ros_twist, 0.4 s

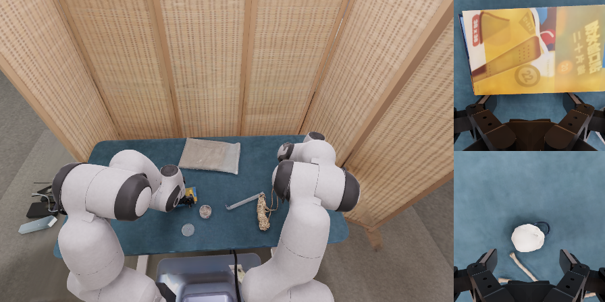R 579 -441 63, -1 0 -100, -97 23 1, 80. L 401 164 18, 0 0 -100, 23 -97 0, 85. Camera -113 -68 1098, 64 1 -77, 4 -100 2

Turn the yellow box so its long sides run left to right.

right_twist: {linear: {x: 0.000, y: 0.000, z: 0.000}, angular: {x: 0.00, y: 0.00, z: 0.00}}
right_gripper: {position: 0.080}
left_twist: {linear: {x: 0.029, y: 0.032, z: 0.000}, angular: {x: -0.01, y: 0.00, z: -0.22}}
left_gripper: {position: 0.085}
